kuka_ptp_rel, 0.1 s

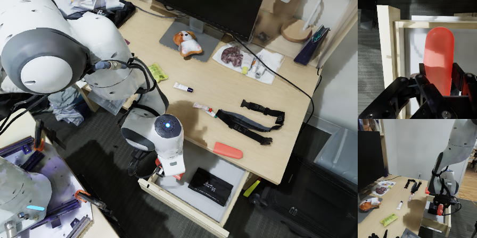R joints -6 40 -11 -134 49 171 10, 400 -195 -34, -3 1 -100, 95 31 -2, 40. Camera 231 -433 931, 30 34 -89, 74 -67 0

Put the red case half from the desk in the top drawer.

PTP_REL {A1 -1.28, A2 2.48, A3 1.27, A4 1.90, A5 0.31, A6 1.02, A7 -0.63}
GRIP(0.1)
